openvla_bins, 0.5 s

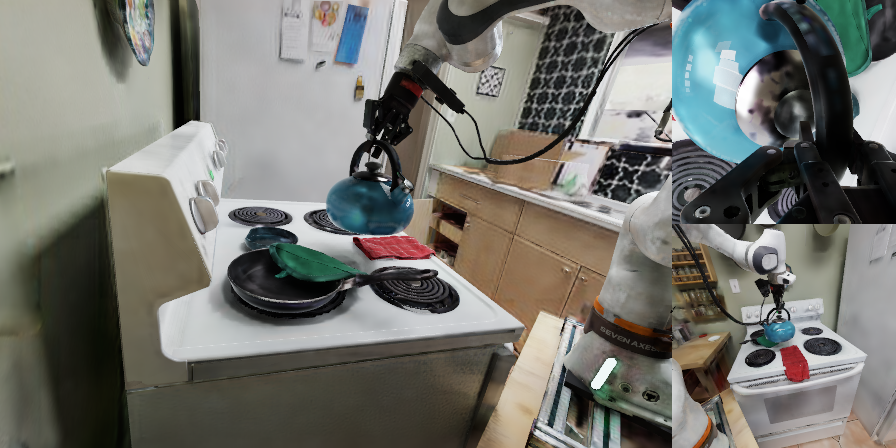R 81 -163 723, -46 87 16, -75 -29 -59, 25. Camera 320, 13 -94 -32

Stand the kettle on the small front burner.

180 167 94 131 111 123 0
